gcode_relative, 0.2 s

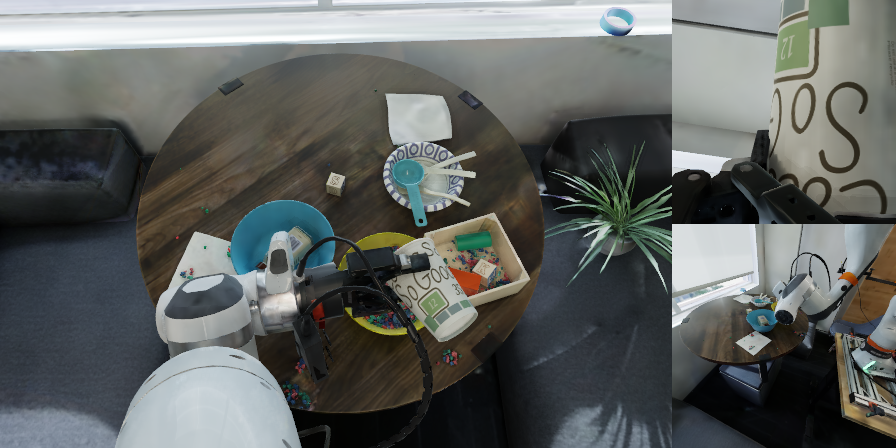R 510 -126 192, 16 -99 4, -11 -6 -99, 78. Camera 275 -13 796, 46 1 -89, 1 -100 0

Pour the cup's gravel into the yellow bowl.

G91 G1 X11.3 Y10.6 Z2.6 A3.9 B-6.9 C-0.2 S77.9
